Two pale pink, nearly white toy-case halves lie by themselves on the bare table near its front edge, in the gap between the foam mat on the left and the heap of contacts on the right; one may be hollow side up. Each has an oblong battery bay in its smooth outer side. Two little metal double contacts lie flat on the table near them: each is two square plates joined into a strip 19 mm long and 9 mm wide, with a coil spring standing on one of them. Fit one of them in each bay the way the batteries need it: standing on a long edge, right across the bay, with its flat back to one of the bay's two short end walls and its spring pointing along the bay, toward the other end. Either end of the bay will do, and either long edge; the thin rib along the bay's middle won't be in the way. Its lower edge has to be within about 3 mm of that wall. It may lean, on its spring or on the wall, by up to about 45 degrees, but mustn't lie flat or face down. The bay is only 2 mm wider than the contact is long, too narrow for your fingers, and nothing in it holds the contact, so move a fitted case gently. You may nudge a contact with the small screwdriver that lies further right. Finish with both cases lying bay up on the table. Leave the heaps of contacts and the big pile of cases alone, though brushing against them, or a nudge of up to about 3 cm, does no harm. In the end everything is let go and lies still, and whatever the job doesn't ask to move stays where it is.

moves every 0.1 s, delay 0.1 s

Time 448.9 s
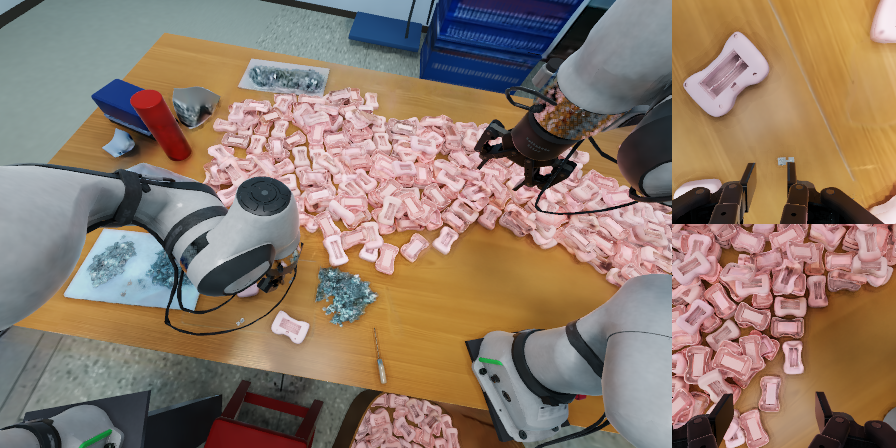C561 R588595329516597519576500435071e658520228 L481661297498600500553501585030e416518238

L513516507499496499500
L512513508
L511512508
L511511507
L510511506
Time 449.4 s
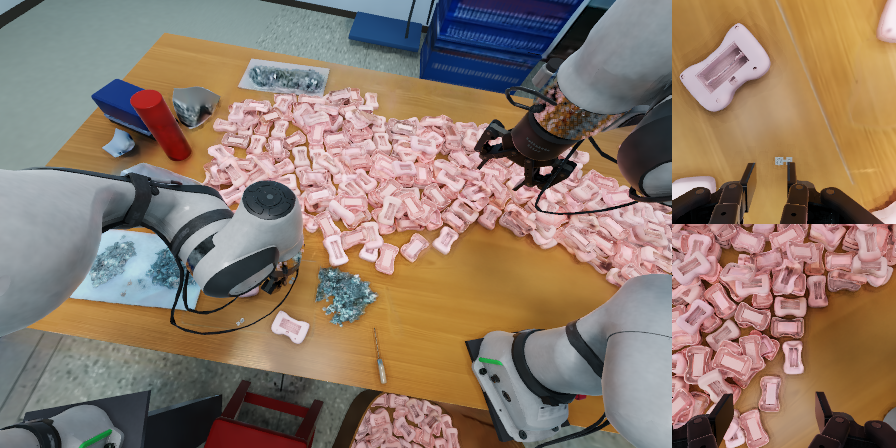C561 R588595329516597519576500435071e658520228 L482663297498600500550501587030e417519239

L510510505
L508508504
L505505502
L502501500
L500498499
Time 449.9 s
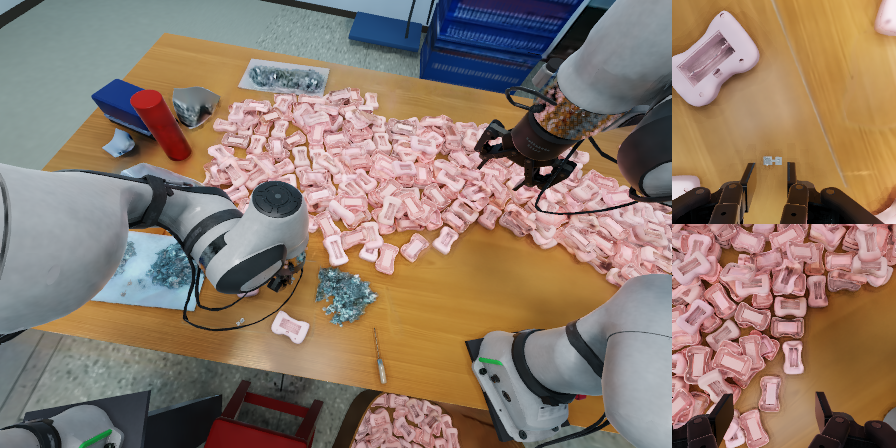C561 R588595329516597519576500435071e658520228 L485667299499600499548501588030e420521241

L499496498
L499496498
L499496498
L499497498
L499497498
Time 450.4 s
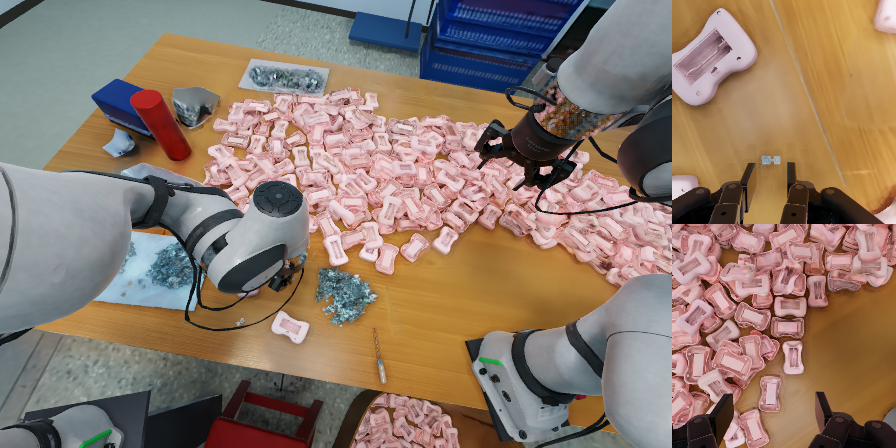C561 R588595329516597519576500435071e658520228 L485667299499600499549501587030e421521241

L498497498
L498497499
L498497499
L497498498
L497499498
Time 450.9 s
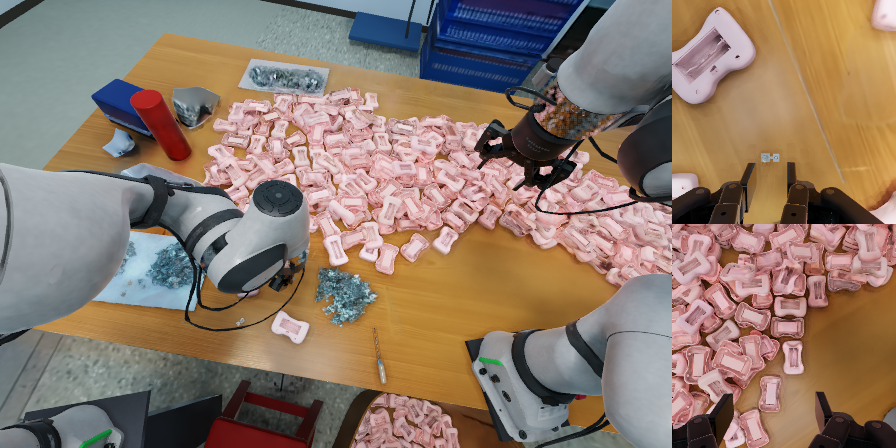C561 R588595329516597519576500435071e658520228 L486666299499600499549501587030e420521241

L496500498
L496500498
L497500498
L498500499
hold
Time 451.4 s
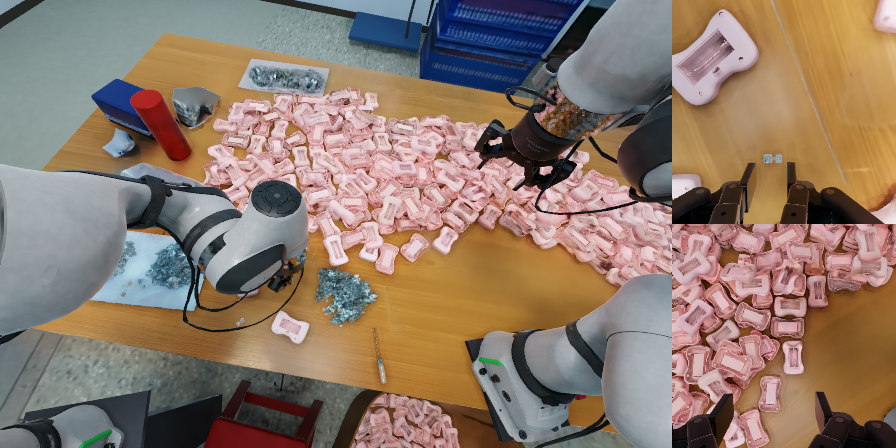C561 R588595329516597519576500435071e658520228 L485666298499600499549501587030e420521241

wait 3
L497506501
L494511503500499500500
L492514503
L494515504
L497516504
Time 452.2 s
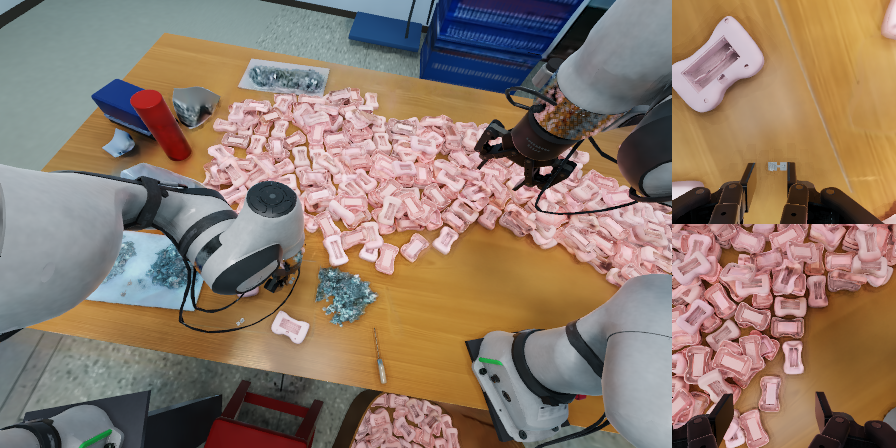C561 R588595329517597519576500435071e658520228 L482667298499600499548502588030e420521241

L501517504
L504516504
L505516504
L505517504
L505516505
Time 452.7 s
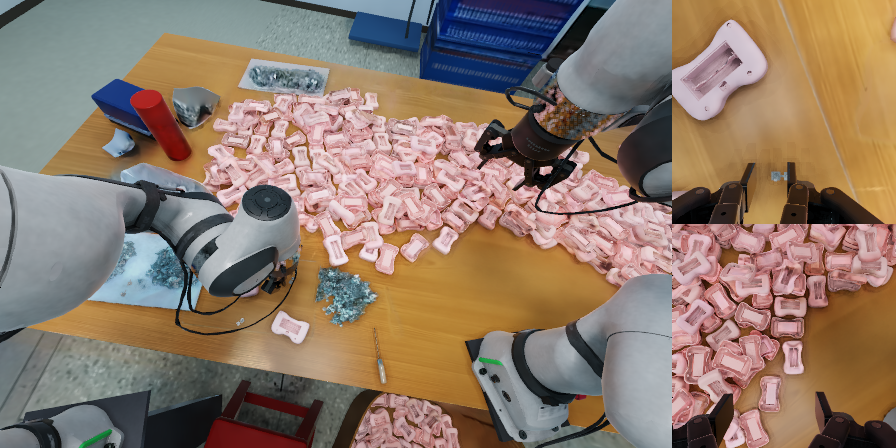C561 R588595329517597519576500435071e658520228 L481669298499600499548502588030e420521242

L505516505
L505515505
L505514505
L505513505
L505511506
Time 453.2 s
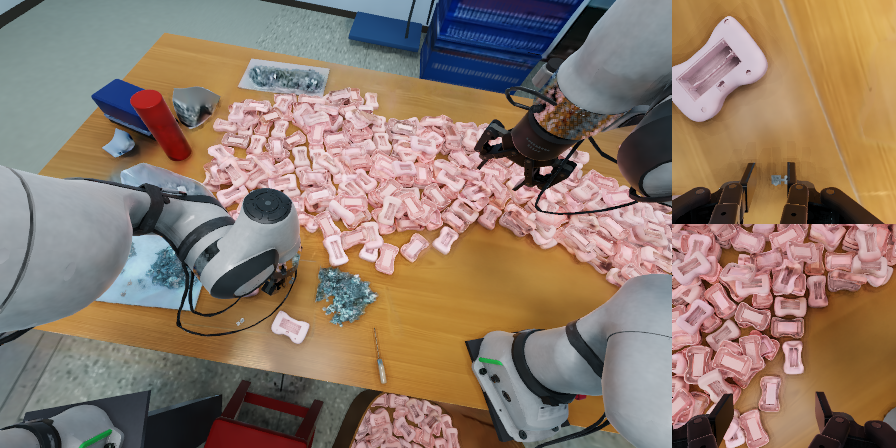C561 R588595329517597519576500435071e658520228 L481671298499600499548502588030e421522242

L505511506
L505510506
L505510505
L505507504
L505504504
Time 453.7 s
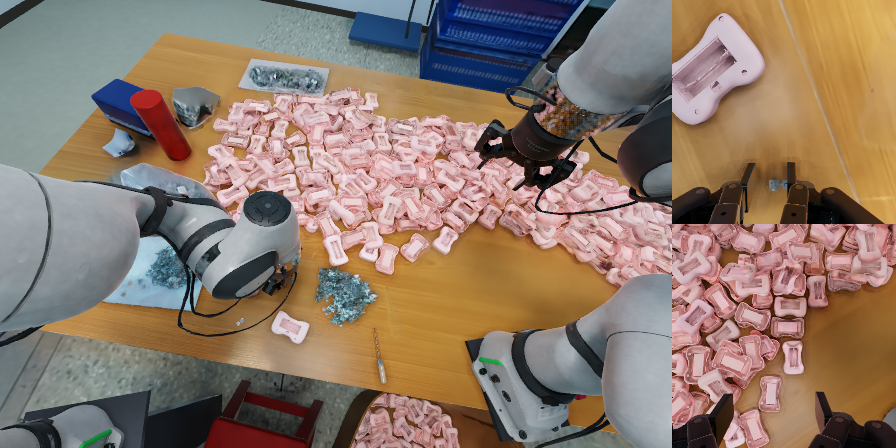C561 R588595329517597519576500435071e658520228 L481673298499600499548501588030e422523243

L504501503
L502500501
hold
hold
L499499499
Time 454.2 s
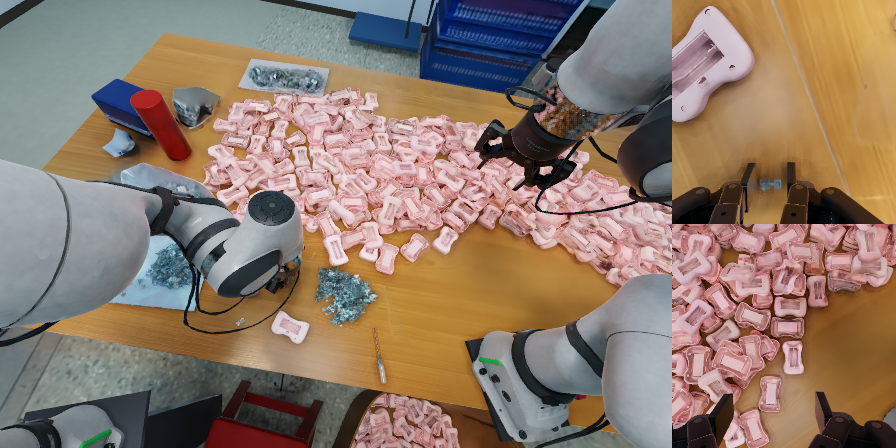C561 R588595329517597519576500435071e658520228 L483674299500600499548501588030e423524244

L499499499
L499499499
L499499499
L499499499
L499499499
L499499499
L499500499
L499501499
L500501499500500500489
L500501499500500500489
L499501499500500500489
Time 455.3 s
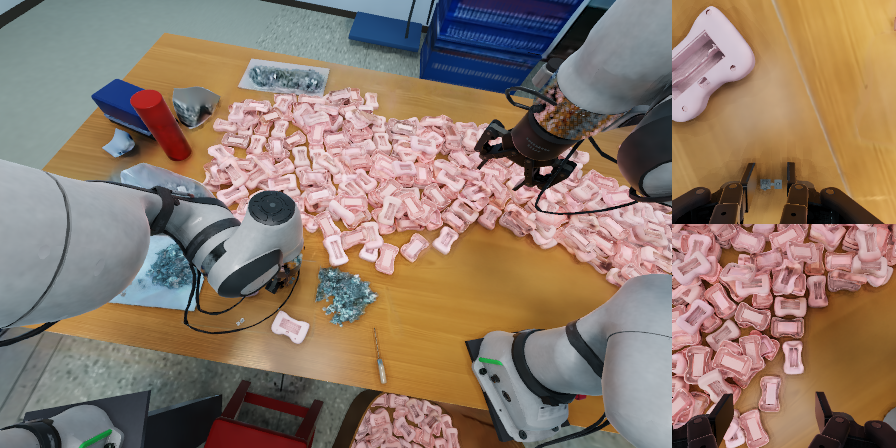C561 R588595329517597519576500435071e658520228 L483674299499600499548501588024e423524244

L499501499
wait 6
L499495499
L499489499
L499481498502499503500
L499473496503499506500
L499466494506499511500
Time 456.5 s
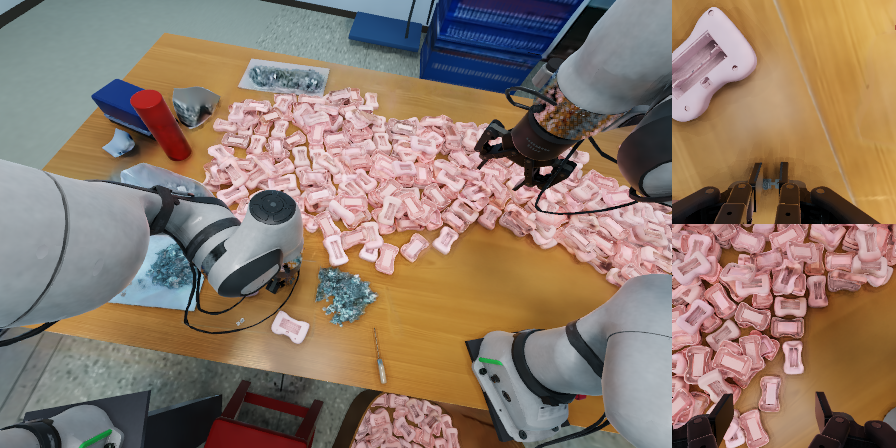C561 R588595329517597519576500435071e658520228 L483673299498600498548502588018e423524243

L500462494510499515500
L501462491513498518500
L501464490514498521500
L501468488515498522500
L501470490516498523500
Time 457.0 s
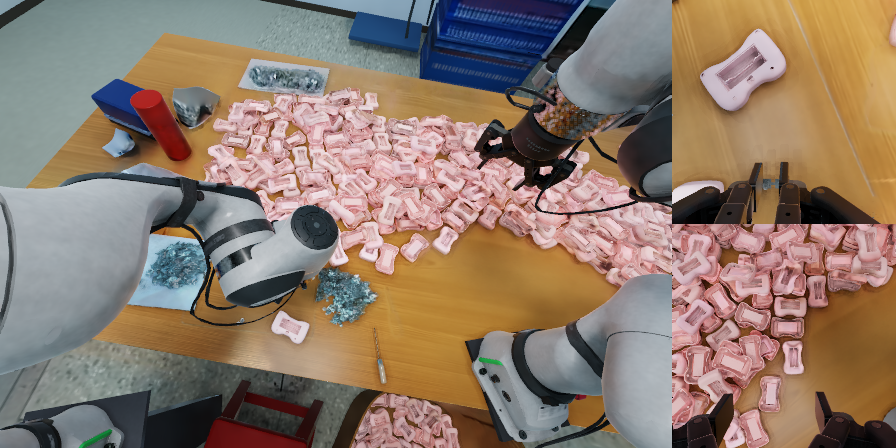C561 R588595329517597519576500435071e658520228 L482665292477597506548506588018e424521236

L501474491517498523500
L502478492518498523500
L504484493518498523500
L506488494519499524500
L508492494519499524500
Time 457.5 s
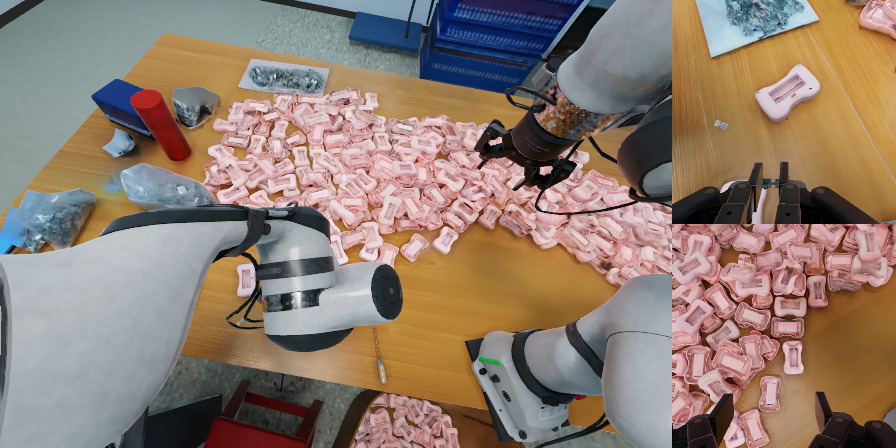C561 R588595329517597519576500435071e658520228 L480656281447582519544508589018e432525229

L510494493519500524500
L511497493520500523500
L512499493520500523500
L512503495520500522500
L513505498519501521500e546555476
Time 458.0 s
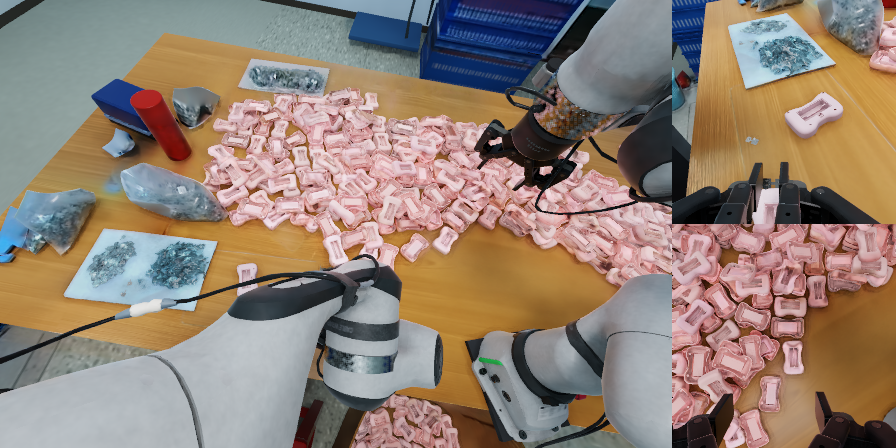C561 R588595329517597519576500435071e658520228 L479656272426561528541509591018e445535224

L513505503517502516500e538549476
L513505507516502513500
L513503507514501510500
L512501507513500509500
L511499508511500505500
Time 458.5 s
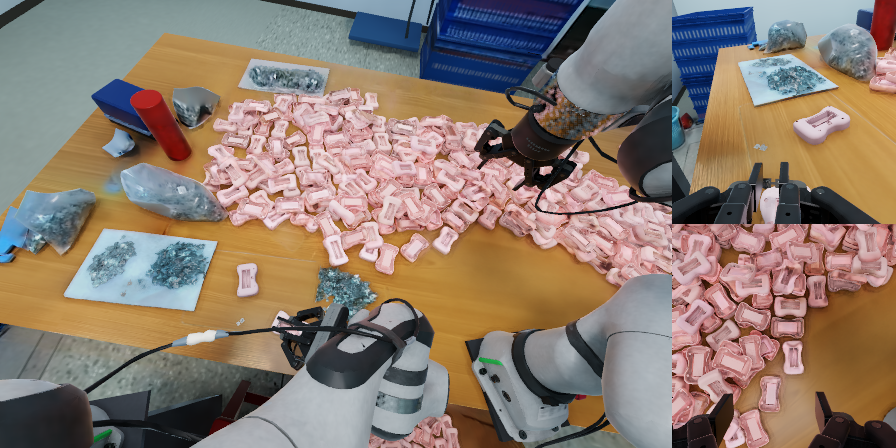C561 R588595329517597519576500435071e658520228 L479661269415539535541508591018e457551217

L511499509511500505500e514529483
L510500509511500505500e514531481
L510498507510501504500
L511498506509502504500
L511498506508502504500
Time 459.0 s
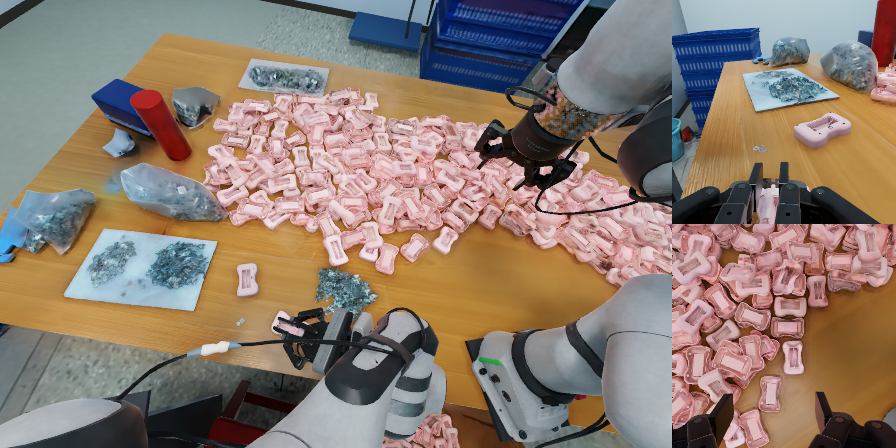C561 R588595329517597519576500435071e658520228 L479663269412529537540505592018e461560214

L510496507507501503500
L510495508506501501500e505514490
L510493508505501500500e503509490
L510492508505501499500
L510491507505502499500
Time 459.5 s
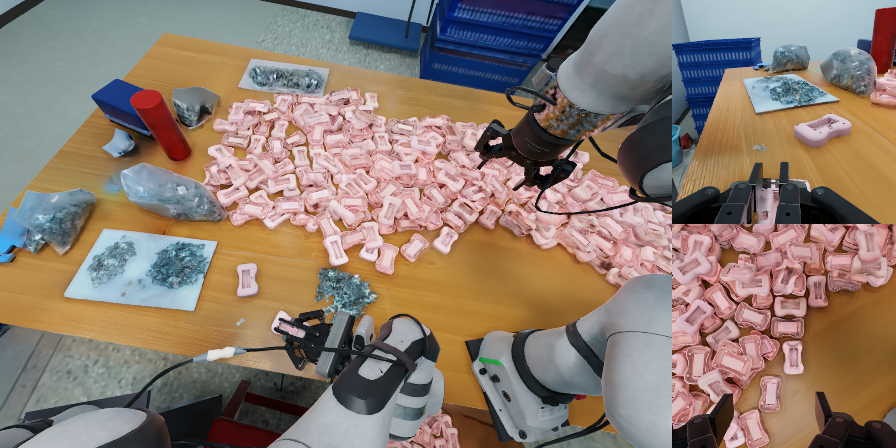C561 R588595329517597519576500435071e658520228 L480664269411526536539505592018e463564212

L510491506505502499500
L508493505504502499500
L505496503
L502499503
L500500502
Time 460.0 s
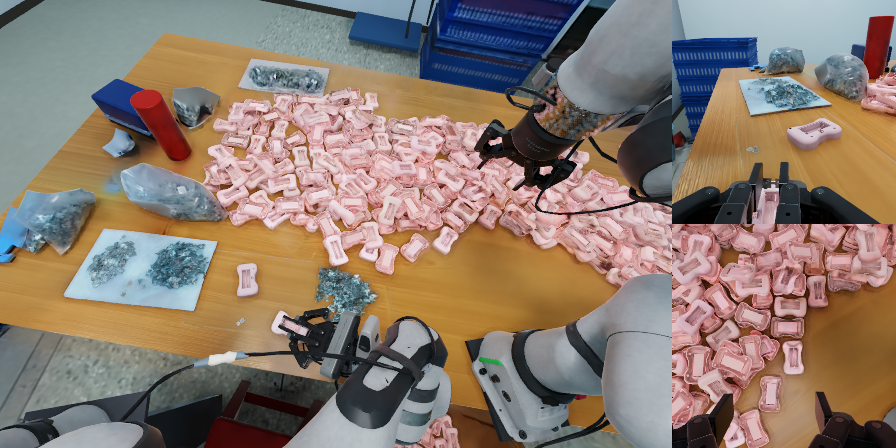C561 R588595329517597519576500435071e658520228 L482662270412526539541501591018e463565210

L499501502
L499500502
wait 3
L499503501
L497505502
L497506502
L497507502
L498509502e502506494
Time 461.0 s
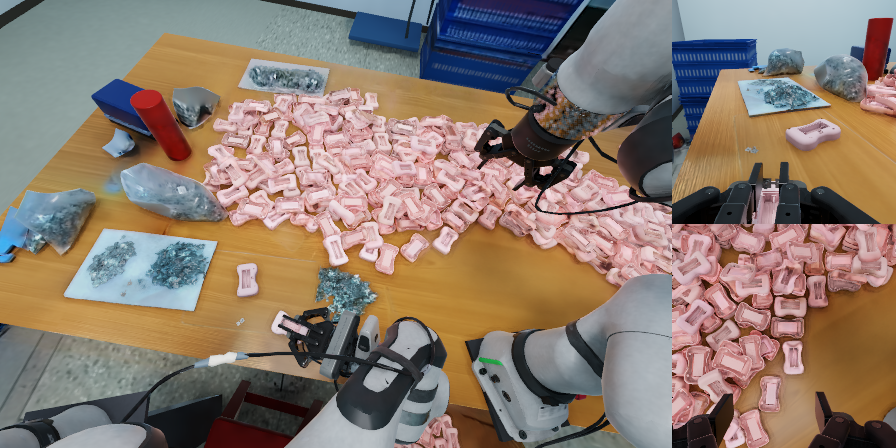C561 R588595329517597519576500435071e658520228 L482663270411525539541501591018e463566210

L498509502e502507492
L499509501
L500509499
L500508498
L500508498
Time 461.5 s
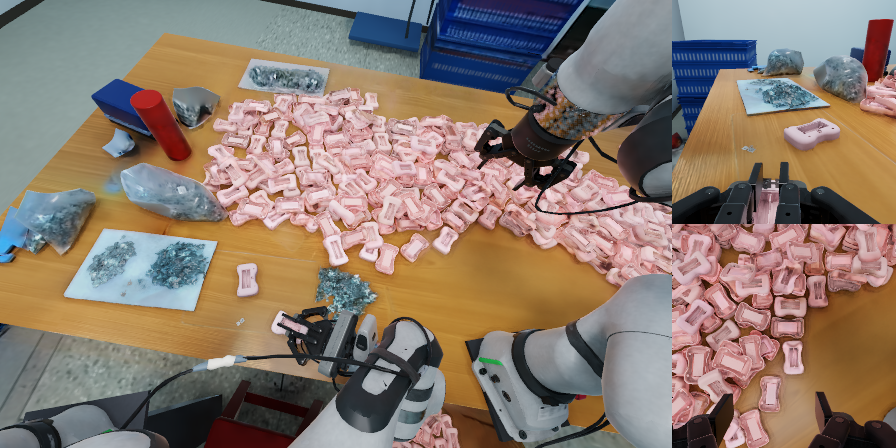C561 R588595329517597519576500435071e658520228 L481664271411524540541499591018e464567209

L500508498
L501508498e501507490
L501508498e501508489
L501507499
L501506499
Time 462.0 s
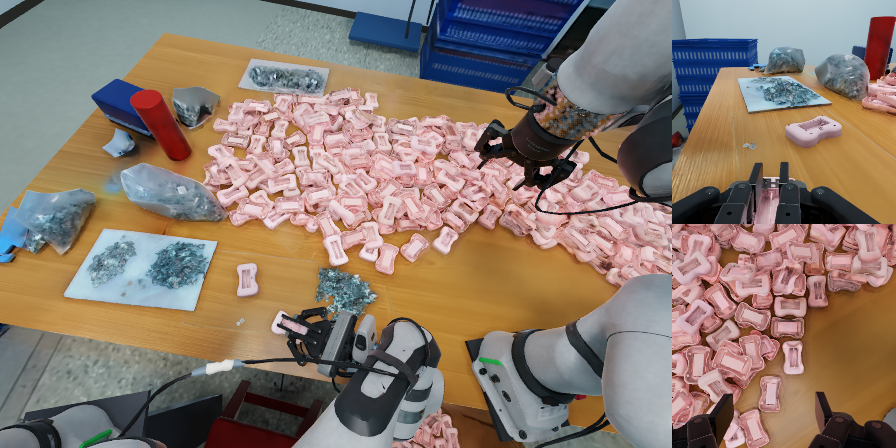C561 R588595329517597519576500435071e658520228 L481665271411524539540499592018e464568208

L501506498
L501506499
L501505499
L501504500
L500503500
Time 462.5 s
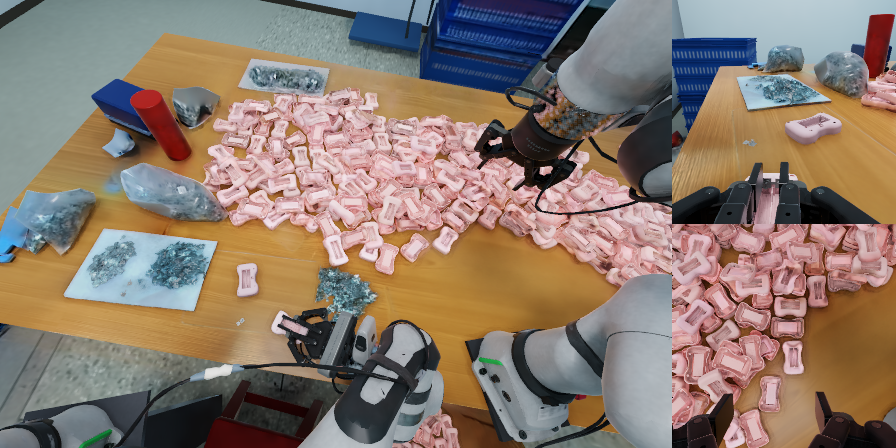C561 R588595329517597519576500435071e658520228 L481666271412525539541500591018e464569206

hold
hold
hold
hold
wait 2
L500499500500500500514
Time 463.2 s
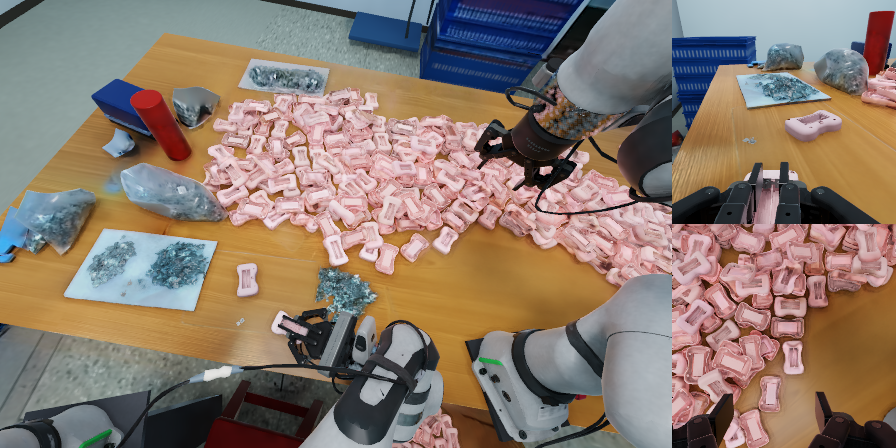C561 R588595329517597519576500435071e658520228 L481667271412525539541500591018e464569206

L500499500500500500514
L500499500500500500514
hold
hold
hold
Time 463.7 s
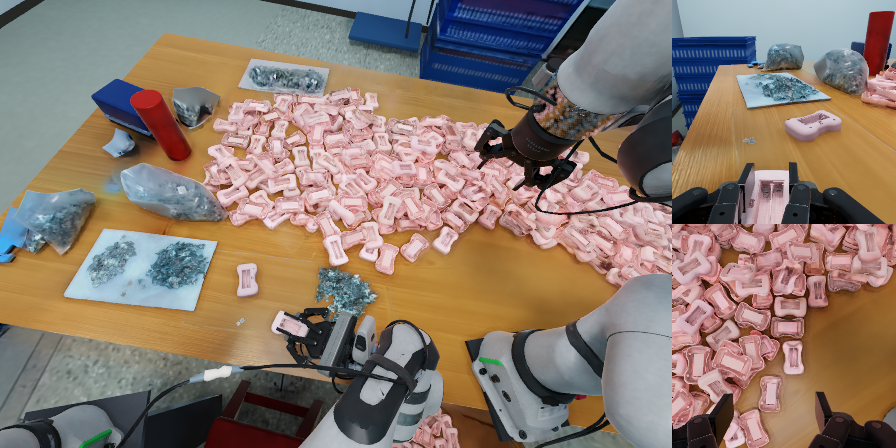C561 R588595329517597519576500435071e658520228 L481667271412525539541500591033e464569206

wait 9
L500496499500500500534
L500492499500500500534
L498488500499500498534
L496485500497499495521
L494482500495499489509
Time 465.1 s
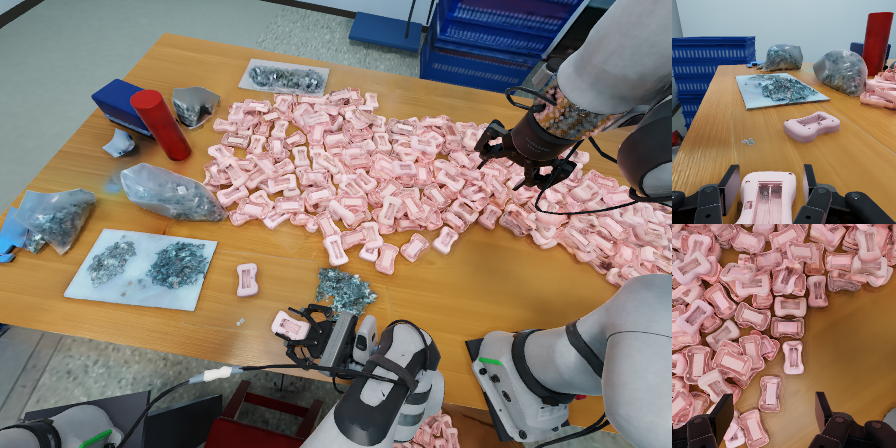C561 R588595329517597519576500435071e658520228 L482666271412526540541500591062e463568206

L490481499492499484500e478441496
L486487497490499481500e473434497
L483492494489499480500
L481504492491499482500
L480513491492499485500
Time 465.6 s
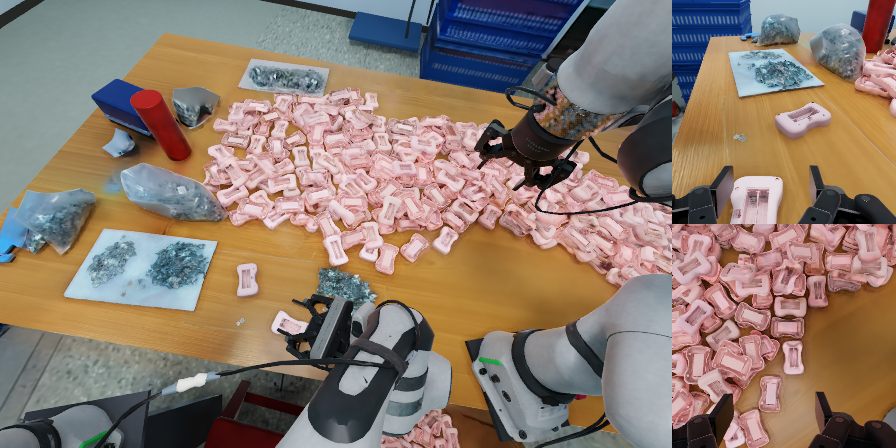C561 R588595329517597519576500435071e658520228 L483662274419545537541499591067e459555205

L482513491494499490500
L484514492496499494500
L488513493498499496500
L490512493498499496500
L492511493499498496500
